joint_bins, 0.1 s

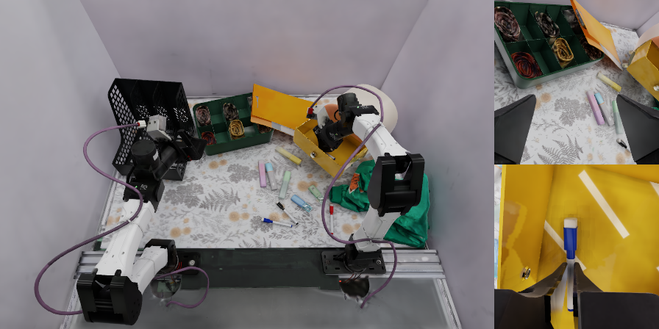R joints 4 103 85 -53 -26 -41, 381 -229 125, 27 44 -86, 78 -63 -8, 8. L joints -4 51 39 0 20 -27, 320 211 258, 90 -39 -18, -26 -83 49, 90. Camera -185 24 955, 52 2 -86, 0 -100 -2

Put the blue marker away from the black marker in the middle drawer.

128 128 128 128 128 128 0 128 128 128 128 128 128 255
